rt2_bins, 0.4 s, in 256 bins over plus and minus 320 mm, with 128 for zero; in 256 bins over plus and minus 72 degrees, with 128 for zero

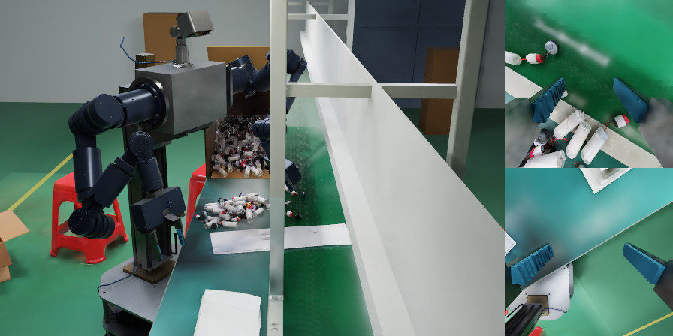R 304 -427 106, 28 1 -96, 1 -100 -1, 91. L 341 225 63, 25 42 -87, 88 -47 2, 61. Camera 1254 -1414 842, -53 78 -34, 83 56 0

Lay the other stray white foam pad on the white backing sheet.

0 128 128 128 128 128 128 1 113 137 129 133 128 151 89
